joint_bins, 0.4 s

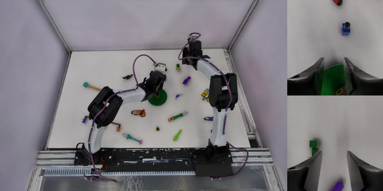R joints 8 126 98 -12 8 5, 580 -244 91, 77 -3 -64, -3 -100 1, 45. L joints -45 121 79 8 -22 -13, 431 -46 71, 80 -28 -53, -34 -94 0, 33. Camera -150 17 968, 48 2 -88, -1 -100 -3

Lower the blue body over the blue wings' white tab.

128 127 127 128 128 128 136 125 140 147 124 126 128 96
